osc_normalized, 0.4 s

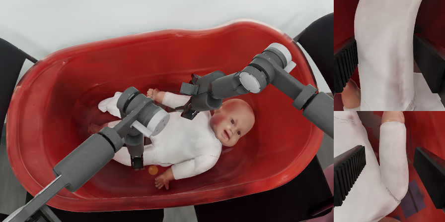R 641 -35 127, 35 33 -87, 90 -39 21, 52. L 529 104 30, -4 0 -100, 99 -11 -4, 51. Camera 175 76 1104, 41 -6 -91, -15 -99 0

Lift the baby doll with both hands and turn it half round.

[0.000, 0.000, 0.000, 0.000, 0.000, 0.000, -0.41, 0.009, 0.004, -0.003, -0.001, 0.000, -0.025, 0.73]
